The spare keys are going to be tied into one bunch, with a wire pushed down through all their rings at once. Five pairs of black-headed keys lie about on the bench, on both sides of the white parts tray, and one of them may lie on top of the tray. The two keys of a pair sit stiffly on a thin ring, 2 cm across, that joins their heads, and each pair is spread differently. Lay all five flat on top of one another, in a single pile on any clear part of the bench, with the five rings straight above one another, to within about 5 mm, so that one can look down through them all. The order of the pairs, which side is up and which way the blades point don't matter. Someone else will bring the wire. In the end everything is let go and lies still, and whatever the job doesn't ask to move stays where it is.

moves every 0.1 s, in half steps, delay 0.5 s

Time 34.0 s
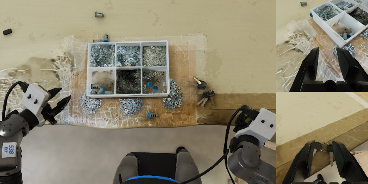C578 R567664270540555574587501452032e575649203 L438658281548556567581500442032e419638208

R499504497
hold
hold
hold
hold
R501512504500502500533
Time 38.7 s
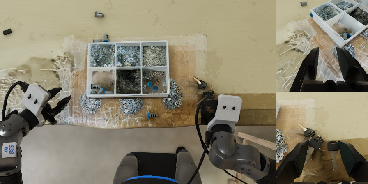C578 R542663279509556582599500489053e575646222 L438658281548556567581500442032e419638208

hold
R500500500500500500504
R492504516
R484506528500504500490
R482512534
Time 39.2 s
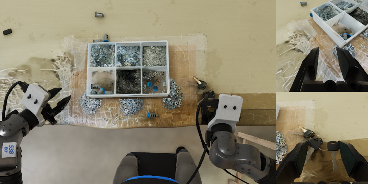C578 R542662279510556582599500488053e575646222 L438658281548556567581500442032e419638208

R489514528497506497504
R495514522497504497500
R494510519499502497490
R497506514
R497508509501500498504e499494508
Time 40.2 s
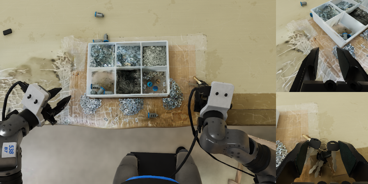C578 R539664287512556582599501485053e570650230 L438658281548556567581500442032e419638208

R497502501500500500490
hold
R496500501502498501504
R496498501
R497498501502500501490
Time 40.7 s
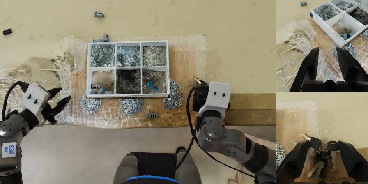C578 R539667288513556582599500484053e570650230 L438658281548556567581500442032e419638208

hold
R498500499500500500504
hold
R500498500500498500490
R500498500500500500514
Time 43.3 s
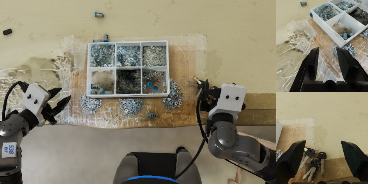C578 R543655288513544589599500486064e574644227 L438658281548556567581500442032e419638208

hold
hold
hold
hold
hold
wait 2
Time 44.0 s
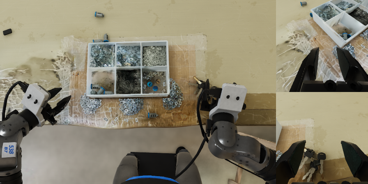C578 R543654288513544589599500485064e575644227 L438658281548556567581500442032e419638208

hold
hold
hold
hold
hold
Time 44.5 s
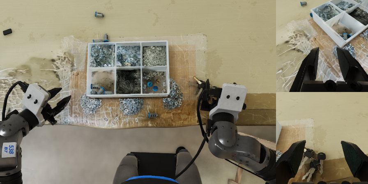C578 R543654288513544589599500485064e575644227 L438658281548556567581500442032e419638208

done
